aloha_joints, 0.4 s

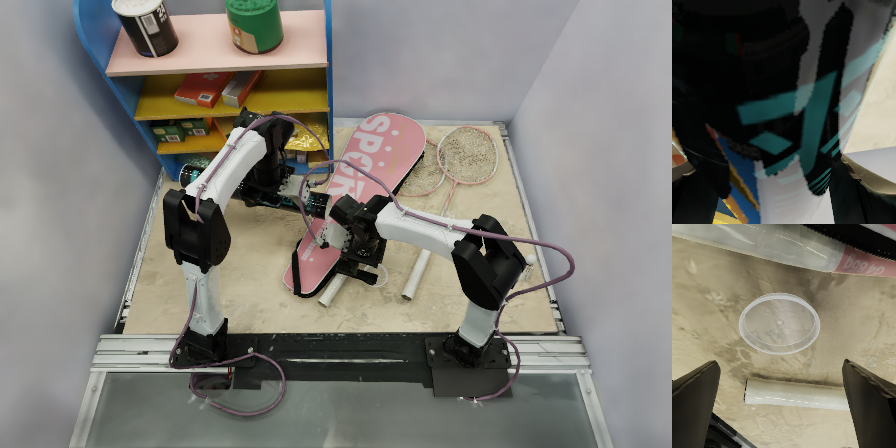R joints 49 103 73 -56 -1 -26, 207 -82 61, 1 6 -100, 96 -27 0, 85. L joints -22 116 110 -86 -5 84, 369 218 154, 0 9 -100, -97 25 2, 66. Camera -166 10 954, 49 0 -87, 1 -100 0
[-0.380, 2.024, 1.926, -1.498, -0.092, 1.461, 0.77, 0.850, 1.799, 1.267, -0.973, -0.015, -0.458, 0.98]

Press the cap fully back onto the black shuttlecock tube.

[-0.380, 2.024, 1.926, -1.498, -0.092, 1.461, 0.29, 0.859, 1.830, 1.303, -1.040, 0.018, -0.455, 1.00]
